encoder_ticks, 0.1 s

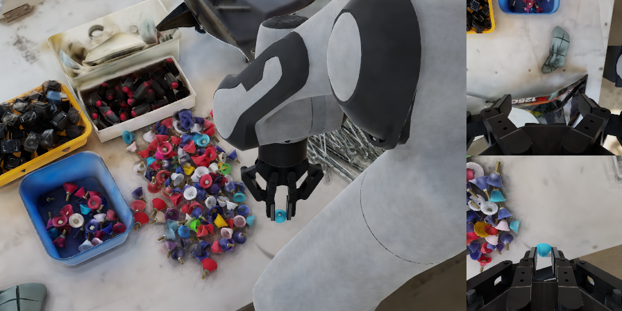R joints 15 -15 -39 -172 -10 136 -30, 201 -286 67, -34 18 -92, -46 -89 0, 19. L joints 0 -41 -1 -154 1 113 44, 332 232 307, 2 2 -100, -100 -1 -2, 85. Camera -228 57 1093, 46 -27 -85, -50 -87 0
2214,1875,1608,96,1938,3598,1706,19,2051,1576,2037,298,2055,3339,2552,85

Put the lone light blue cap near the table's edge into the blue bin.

2223,1865,1620,101,1945,3585,1720,0,2051,1576,2037,298,2055,3339,2552,85
